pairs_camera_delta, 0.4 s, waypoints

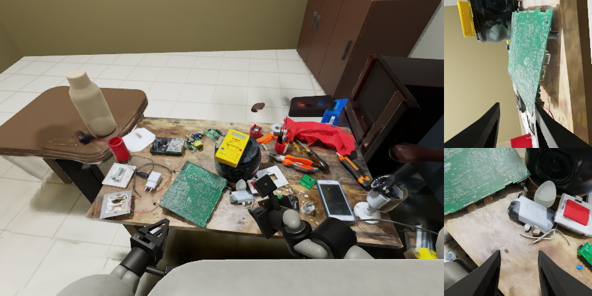R 96 170 620, -44 1 90, 81 -43 40, 35. L -153 211 588, 39 -48 79, -18 80 57, 32. Base. Camera 644, -1 -69 -72

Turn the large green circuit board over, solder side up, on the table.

done
